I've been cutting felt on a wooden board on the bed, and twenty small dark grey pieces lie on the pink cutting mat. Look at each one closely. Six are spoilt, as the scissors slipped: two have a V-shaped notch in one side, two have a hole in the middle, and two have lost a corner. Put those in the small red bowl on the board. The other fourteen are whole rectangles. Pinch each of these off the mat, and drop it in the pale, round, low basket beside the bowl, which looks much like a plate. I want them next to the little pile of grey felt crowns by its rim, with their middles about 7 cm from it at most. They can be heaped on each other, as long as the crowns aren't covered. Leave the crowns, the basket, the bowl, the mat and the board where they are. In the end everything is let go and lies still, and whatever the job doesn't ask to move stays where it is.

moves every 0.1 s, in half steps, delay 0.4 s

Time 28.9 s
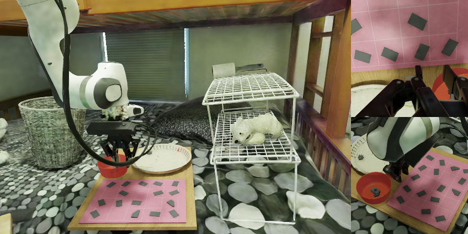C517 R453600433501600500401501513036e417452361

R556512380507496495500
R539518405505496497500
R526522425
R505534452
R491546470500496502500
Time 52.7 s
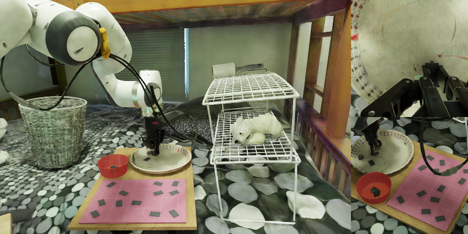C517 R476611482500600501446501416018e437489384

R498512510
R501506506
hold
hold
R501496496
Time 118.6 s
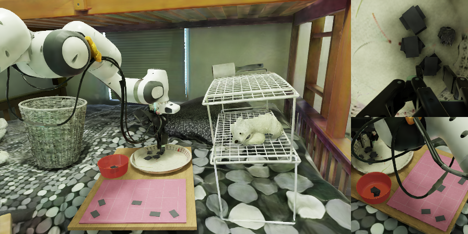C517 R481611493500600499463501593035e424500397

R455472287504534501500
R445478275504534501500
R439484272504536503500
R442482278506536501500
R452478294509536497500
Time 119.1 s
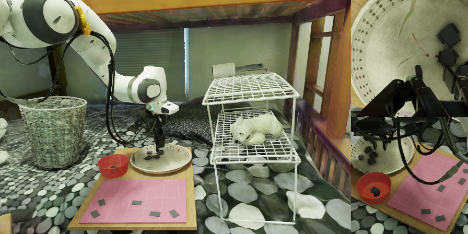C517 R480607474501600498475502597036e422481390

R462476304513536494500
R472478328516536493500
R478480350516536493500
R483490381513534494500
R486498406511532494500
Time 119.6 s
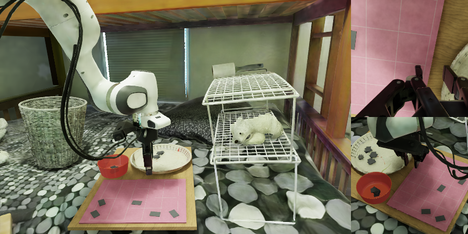C517 R473608436500600496493504600036e417461375

R492512442507524495500
R496526465505516497500
R499526482502510498500
R504528489502508498500
R507524493502508498500
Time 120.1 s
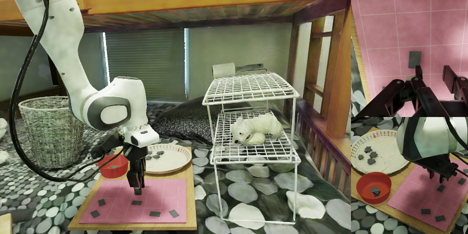C517 R468609411501600500510500599036e415453365

R509522496504508499500
R513516498504508499500
R514512501505506497500
R518506503505506497500
R519502506505504495500
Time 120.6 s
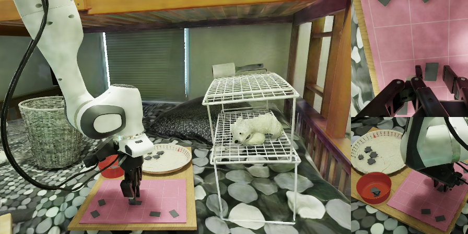C517 R465613406499600498513502599036e416454366

R521500506505504495500
R521500506505504495500
R521500506505504495500
R518502503505504497500
R514502501
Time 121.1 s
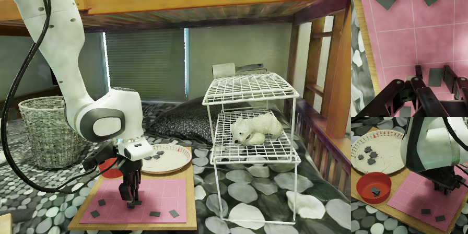C517 R464615405498600497514503599036e417455367

R510502500
R506500501
hold
hold
hold
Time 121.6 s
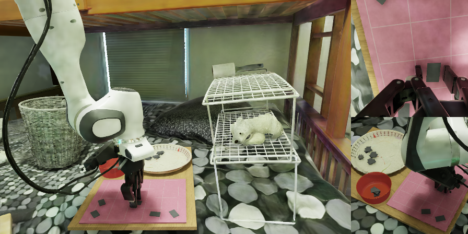C517 R466615406500600499516501599036e417455367

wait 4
R498498500
R498498500500500500464
R498496500500500500464
R498496500500500500467
R498496500500500500478
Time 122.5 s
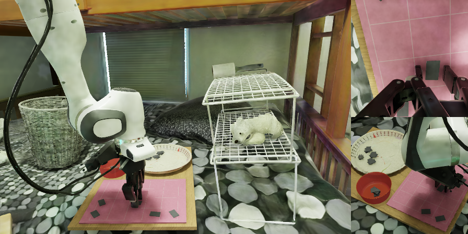C517 R467615406500600500516500599036e417456367

R499484508500500500482
R499472516500500500482
R499458551500500500482
R496446581
R495446619
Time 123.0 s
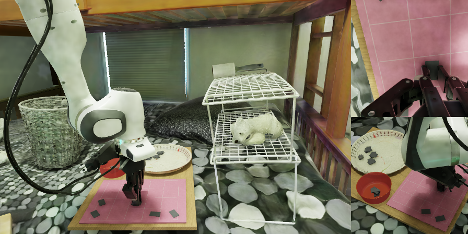C517 R467615406500600500516500599018e417456367

R497450642
R501462655494502501490
R506478658492502501490
R514496659492502499490
R518510660490502498490
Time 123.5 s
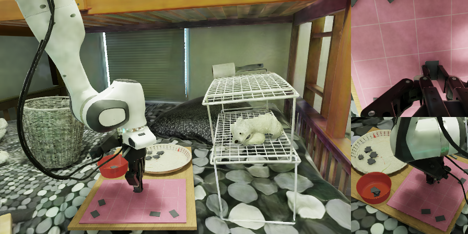C517 R467609420500600502515498599018e415455369

R520522662490502498490
R519528664490502498490
R518532650491502496490
R519536633491502496490
R519538599491502496490
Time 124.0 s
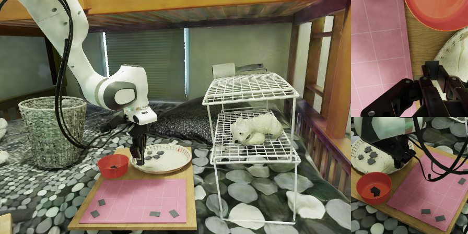C517 R465603450499600504515496599018e412461378

R519536575491502494490
R519532544491502494490
R516526525491502494490
R510518510491502496490
R508510501491502496490
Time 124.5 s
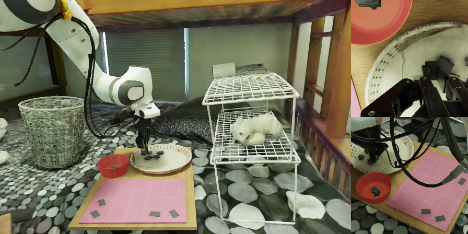C517 R465607476498600504515497599018e414474390

R507504497491502496490
R507502495491502494490
R507502493491502494490
R505502495492502497490
R503504496
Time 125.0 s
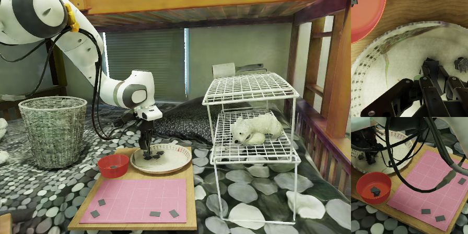C517 R467610481498600503515497599018e415481394

R502502498
hold
R502496498500500498518
R500490498500500498518
R504480478500500500518
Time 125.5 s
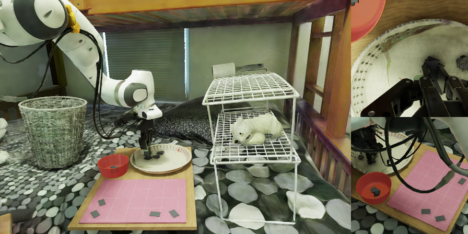C517 R467610480499600500516501599018e415482394

R505474458500500500510
R512468413
R513466372
R514464332
R514466307506496501500
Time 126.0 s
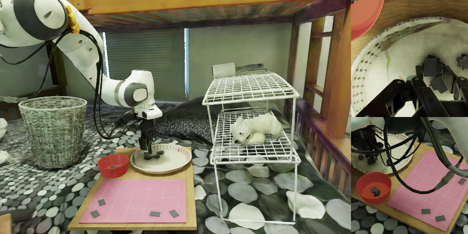C517 R468610480501600499516501599035e415481394

R511470293508496501500
R506472288508496501500
R501474289508496501500
R499476292508496501500
R503476301511496498500
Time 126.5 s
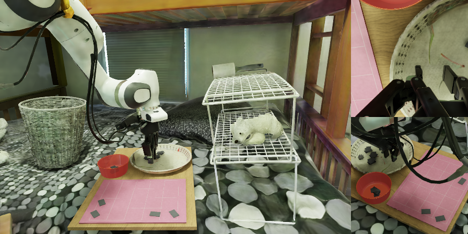C517 R475608459501600496518504598036e416472387

R510478311513496496500
R512480331514496492500
R513482350514496492500
R505488381513498494500
R499496404511498496500
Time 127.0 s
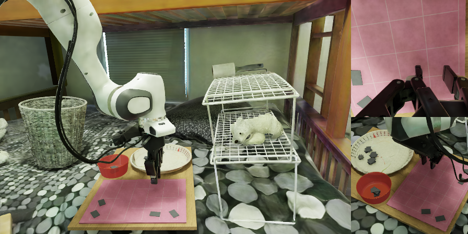C517 R481608422500600496518504598036e419460373

R488510441509498497500
R480524466508498499500
R474526485506498499500
R473530491506498501500
R479526490
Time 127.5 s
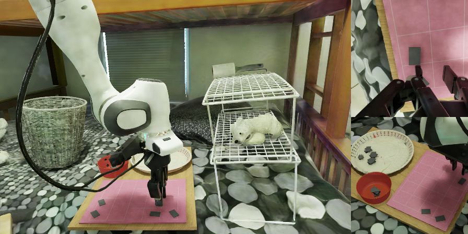C517 R486609397502600498518502598036e421455363

R484520489504498501500
R490514490
R493508493504498499500
R495502495507498497500
R497500495507498497500
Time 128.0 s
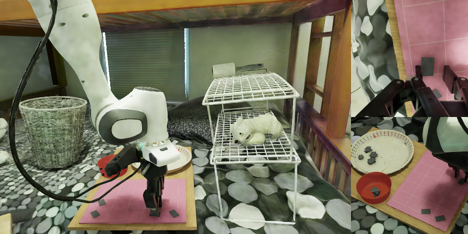C517 R483614394500600497518503598036e423456363

R497500495507498497500
R497500495507498497500
R497500495507498497500
R497500495505498497500
R495500495
R495500495
R495500495
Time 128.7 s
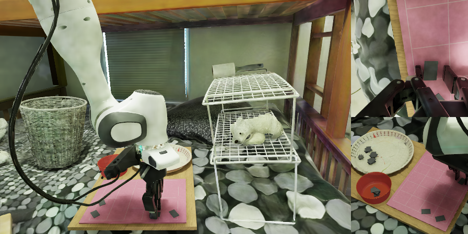C517 R482615394499600498517503598036e424457364

R495500495
R495500495
R495500495
R495500495
R495500495
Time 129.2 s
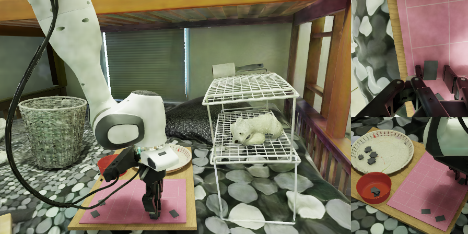C517 R482616394501600499517501599036e424457364

R495498495
R494496497
R496496497500500502464
R498496500500500502464
R498496500500500502467
R500496500500500502478
R500484510500500502482
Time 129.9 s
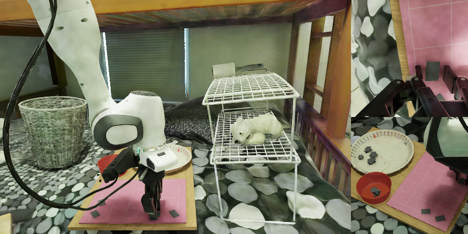C517 R482615393501600499517500599034e424457363

R498472520500500502482
R498460559500500502482
R497448595
R499444642
R500448671
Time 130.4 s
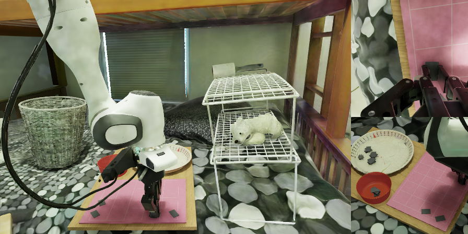C517 R481615393501600499517501599018e423456363

R504458684
R507470686
R513486685494504497490
R517498686495504495490
R517510688493502495490
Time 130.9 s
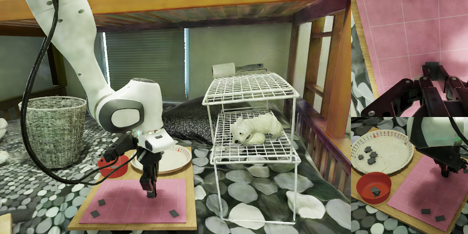C517 R478608411499600501516499599018e419456366

R516516692493502495490
R514520695493502495490
R515522698493502495490
R516526680495502495490
R518530662495502495490
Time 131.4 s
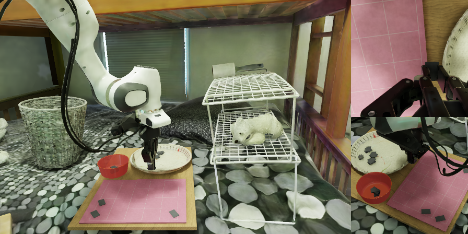C517 R476604443498600502516498599018e417462376

R518534627495502493490
R518534601493502493490
R516530572493502493490
R513524551493502493490
R512514537495502493490
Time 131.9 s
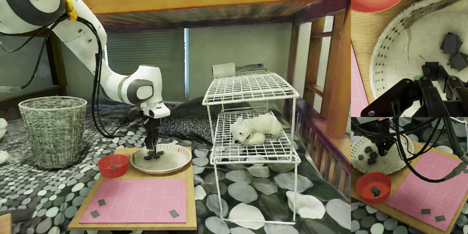C517 R474606472497600502516498599018e418476389

R510508526495502493490
R508502522495502493490
R507500518495502493490
R505500515495502493490
R503500515497502495490
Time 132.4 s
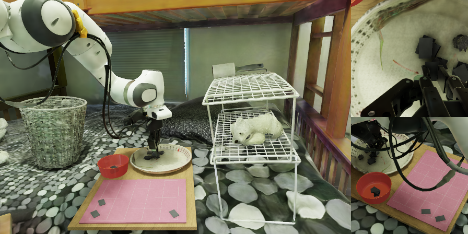C517 R475611481497600501516499599018e419486394

R502502513
R501502508
hold
hold
R503498496
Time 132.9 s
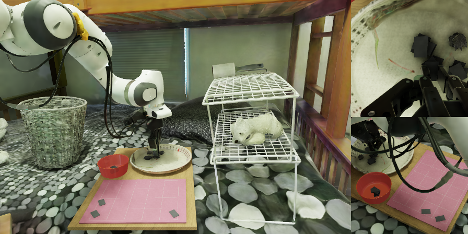C517 R476611483499600500517500599018e419487395

R503496496
R501496496
R498498498
R498498498
R498498498
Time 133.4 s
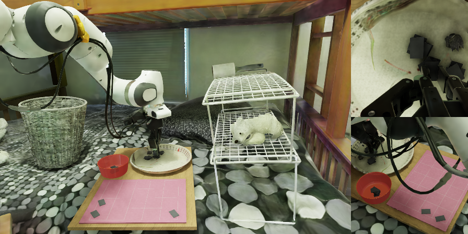C517 R476611484500600500517500598018e419489396

R498498498
R498498498
R498492498500498500518
R498488498500498500518
R502480480500506500518
R505472462500512500510
R510468421500524500500
R512468388500532502500
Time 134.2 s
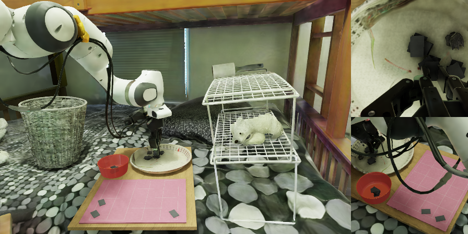C517 R477611484500600500517500598022e419488396

R516470357502538500500
R515474338506542501500
R513478326508544501500
R510482321508546501500
R508484321510546502500
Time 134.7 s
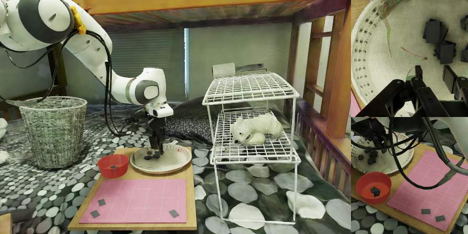C517 R481608474501600497527503596036e419483393

R507484324510546502500
R506486328510546500500
R508486331510546500500
R515488336511546496500
R522488341513544494500
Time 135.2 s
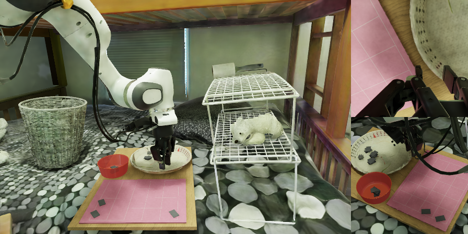C517 R488607443501600495551504586036e419469383

R527490361514544492500
R528490377514544490500
R521496404512540492500
R513504425509536494500
R500518455507526495500
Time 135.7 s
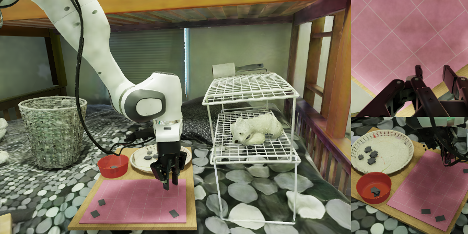C517 R494607412500600496572502569036e420461373

R494530479507516497500
R488534490504510499500
R489536496502506500500
R492532497
R496528497
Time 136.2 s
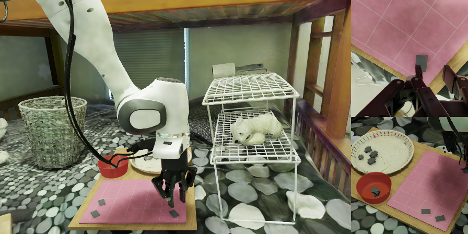C517 R498609394501600499585500553036e423459368

R502520500505504497500
R504516501505504497500
R506510501505504497500
R508508501505504497500
R509506504505504495500
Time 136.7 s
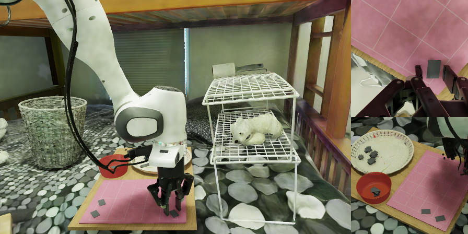C517 R494614393498600497586503552036e424460369

R509504504505504495500
R509504504505504495500
R509504504505504495500
R508504503505502497500
R504504501
hold
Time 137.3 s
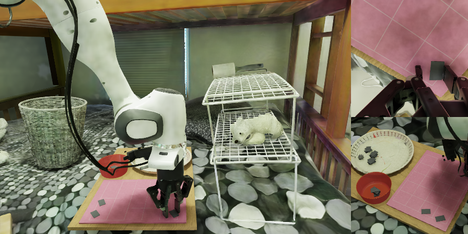C517 R494615392498600497586503551036e425461369

hold
hold
hold
R498496500
R498494500
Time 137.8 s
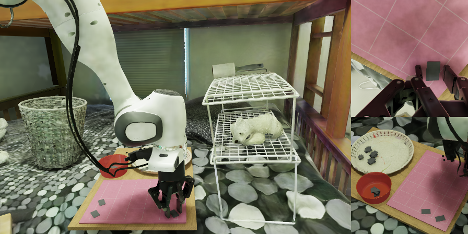C517 R495615393500600499587501550036e426462369

R498494500500500500464
R498494500500500500464
R498494500500500500467
R498494500500500500478
R496482509500500500482
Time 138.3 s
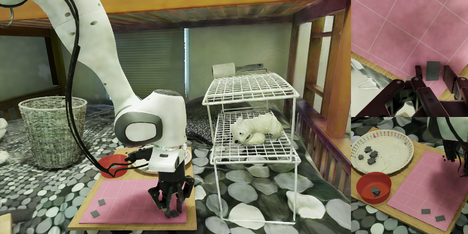C517 R495615393500600499586501550034e426462369

R494470521500500500482
R489458563500500500482
R482448598
R472450643
R468454669
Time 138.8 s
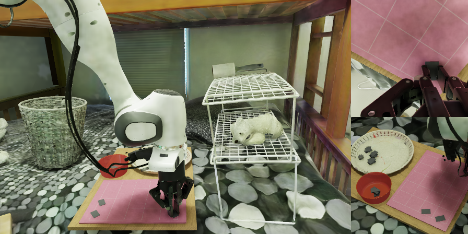C517 R495615393500600499586500551018e425461369

R469464681493502503490
R475476683491502503490
R482490680489504502490
R488502679490504500490
R490512681490504500490
